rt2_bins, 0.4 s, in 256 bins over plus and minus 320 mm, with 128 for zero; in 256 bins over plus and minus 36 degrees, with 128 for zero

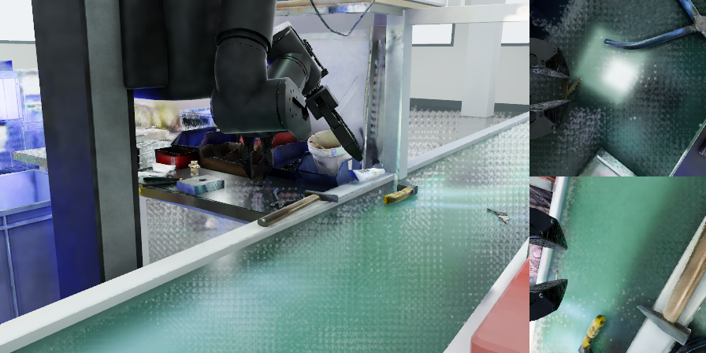R 270 -289 150, 32 -50 -81, 86 51 3, 38. L 375 74 27, -1 1 -100, -48 88 1, 29. Camera -711 -795 364, 77 60 -24, 61 -79 0

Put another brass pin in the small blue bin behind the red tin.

0 128 128 128 128 128 128 147 128 128 128 128 128 128 255
